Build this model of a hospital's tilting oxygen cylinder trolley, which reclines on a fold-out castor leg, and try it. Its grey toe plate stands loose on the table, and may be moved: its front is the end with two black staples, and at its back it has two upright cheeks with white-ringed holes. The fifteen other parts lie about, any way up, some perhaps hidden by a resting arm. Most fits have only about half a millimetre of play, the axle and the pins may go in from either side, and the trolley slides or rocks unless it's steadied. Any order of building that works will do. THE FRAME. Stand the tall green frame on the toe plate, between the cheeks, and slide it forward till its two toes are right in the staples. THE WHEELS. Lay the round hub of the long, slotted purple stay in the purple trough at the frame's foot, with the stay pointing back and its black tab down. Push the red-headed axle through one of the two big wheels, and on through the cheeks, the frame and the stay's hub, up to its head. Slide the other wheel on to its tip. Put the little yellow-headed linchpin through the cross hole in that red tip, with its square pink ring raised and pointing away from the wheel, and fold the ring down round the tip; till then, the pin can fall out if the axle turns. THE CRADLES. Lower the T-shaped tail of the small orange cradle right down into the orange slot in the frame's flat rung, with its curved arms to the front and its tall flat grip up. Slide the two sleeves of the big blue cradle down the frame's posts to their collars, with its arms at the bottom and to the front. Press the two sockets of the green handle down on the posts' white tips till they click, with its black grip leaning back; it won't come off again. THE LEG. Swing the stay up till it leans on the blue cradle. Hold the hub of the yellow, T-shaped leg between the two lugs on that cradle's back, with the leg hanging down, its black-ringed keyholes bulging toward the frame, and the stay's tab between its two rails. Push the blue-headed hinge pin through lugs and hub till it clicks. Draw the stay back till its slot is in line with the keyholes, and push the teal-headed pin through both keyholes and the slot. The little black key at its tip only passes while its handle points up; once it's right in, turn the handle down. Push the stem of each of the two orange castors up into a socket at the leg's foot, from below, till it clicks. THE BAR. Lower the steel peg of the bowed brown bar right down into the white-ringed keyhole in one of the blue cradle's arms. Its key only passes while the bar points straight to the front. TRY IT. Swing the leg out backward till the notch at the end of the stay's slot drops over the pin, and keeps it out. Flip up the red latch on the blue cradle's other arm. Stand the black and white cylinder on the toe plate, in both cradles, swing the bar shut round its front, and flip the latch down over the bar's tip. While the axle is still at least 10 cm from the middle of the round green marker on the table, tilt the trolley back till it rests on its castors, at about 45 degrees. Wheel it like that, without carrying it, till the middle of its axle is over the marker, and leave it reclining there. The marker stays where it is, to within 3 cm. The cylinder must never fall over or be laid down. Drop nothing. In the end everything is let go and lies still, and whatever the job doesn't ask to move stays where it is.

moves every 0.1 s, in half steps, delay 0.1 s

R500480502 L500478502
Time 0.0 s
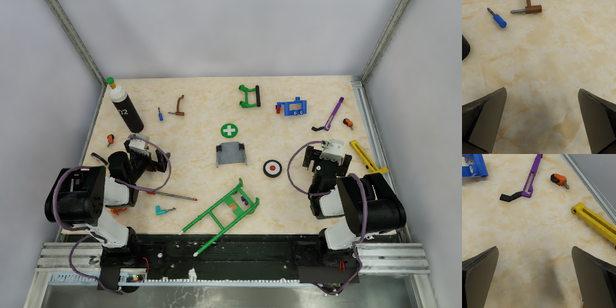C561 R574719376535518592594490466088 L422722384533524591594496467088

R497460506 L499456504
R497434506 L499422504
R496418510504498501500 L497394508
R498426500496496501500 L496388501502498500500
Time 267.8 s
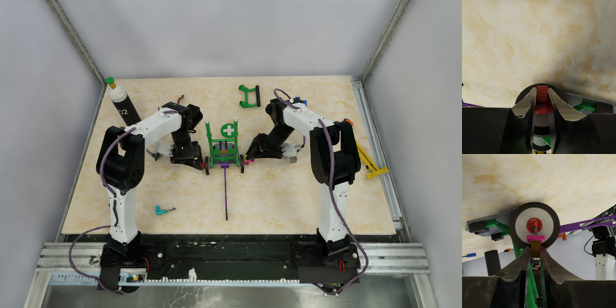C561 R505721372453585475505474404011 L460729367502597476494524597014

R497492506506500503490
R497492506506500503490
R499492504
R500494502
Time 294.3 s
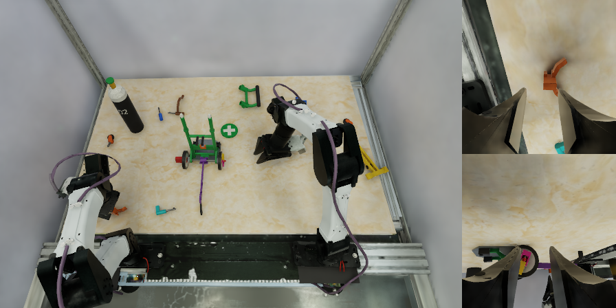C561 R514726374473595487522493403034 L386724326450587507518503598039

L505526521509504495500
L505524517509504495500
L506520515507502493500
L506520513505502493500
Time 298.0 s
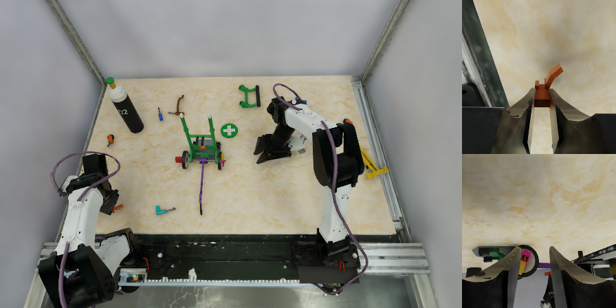C561 R514726374473595487522493403034 L387723328453588510520500598017

L500488502
L500494502
hold
hold
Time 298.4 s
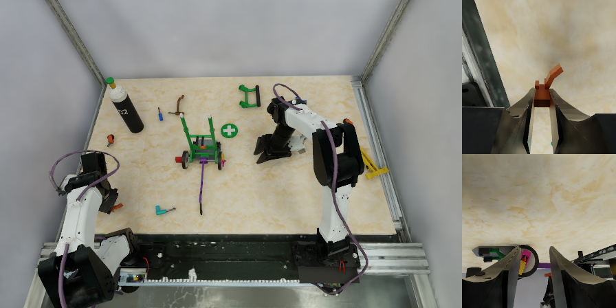C561 R514726374473595487522493403034 L387722328453588510520500598017

hold
hold
L507500519504508503490
L514502539503518505490
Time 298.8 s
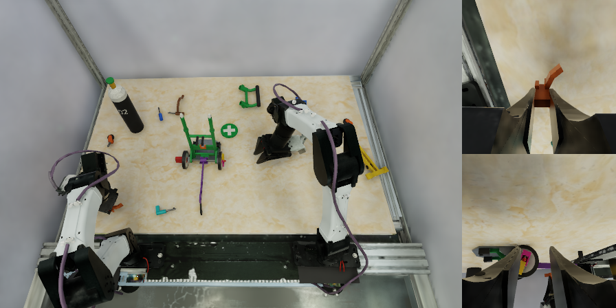C561 R514726374473595487522493403034 L387721328453588510520499598017

L526502565507530507490
L530498588512536512490
L520498576512528512490
L517494580516528515490
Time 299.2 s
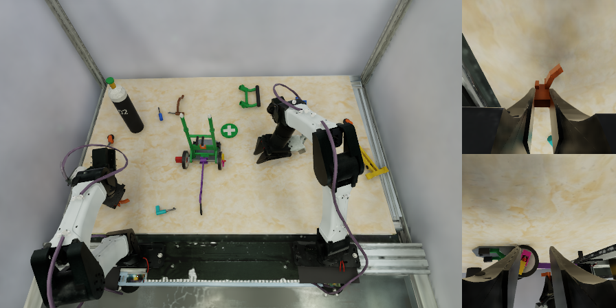C561 R514726374473595487522493403034 L392722335455588517534500594017

L518490586518528515490
L520490585516530515490
L527492594516534515490
L527492596517538517490
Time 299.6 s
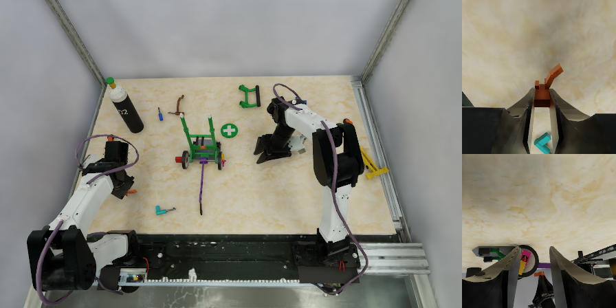C561 R514726374473595487522493403034 L396723345455585527546497589017

L524492587517536517490
L527490594518538515490
L530488598520540515490
L529486594518538515490
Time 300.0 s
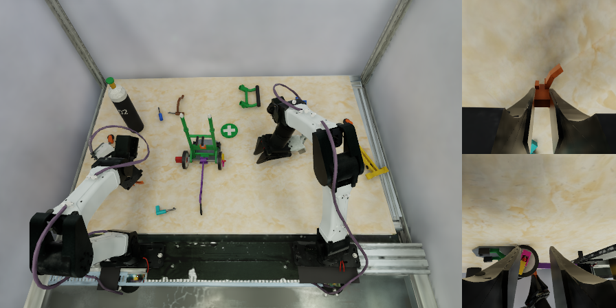C561 R514726374473595487522493403034 L401723355457582538560495580017

L534488599518540515490
L536486601520542515490
L533486595518538515490
L536486597520542515490
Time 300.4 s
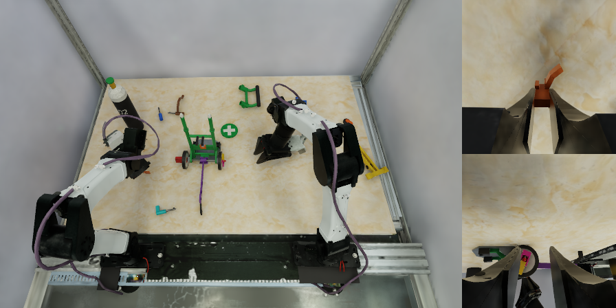C561 R514726374473595487522493403034 L406724367461578548573495568017

L542484600520544513490
L541484594520542512490
L546486599520544512490
L550486602520546512490
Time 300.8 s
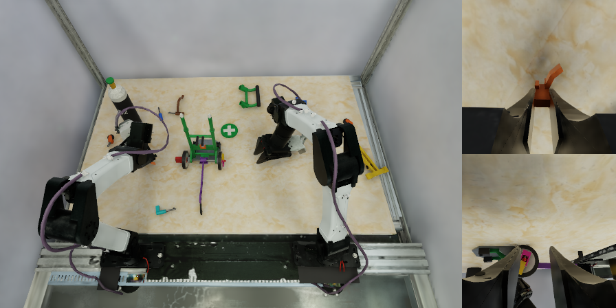C561 R514726374473595487522493403034 L410724377466574558584496555017

L547486595519542509490
L546490589519540509490
L542492578519536507490
L541496572519534507490
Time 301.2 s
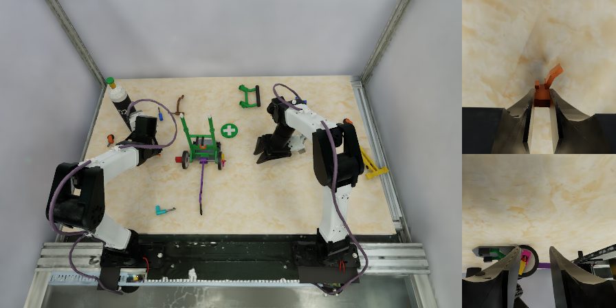C561 R514726374473595487522493403034 L415725389473570566592498539017

L535494557515528505490
L531494548515524505490
L527494543516520503490
L528496541516518503490
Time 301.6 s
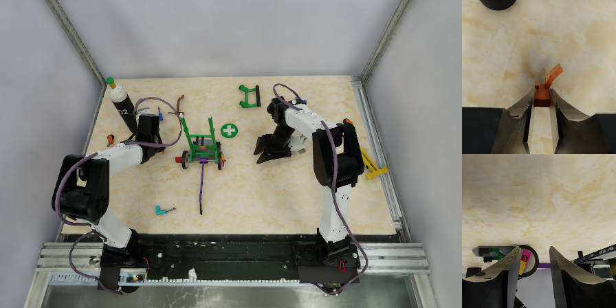C561 R514726374473595487522493403034 L417727394478568570595499531017

L526500537514516502490
L525502533512516502490
L523500530512514502490
L522506528510514502490
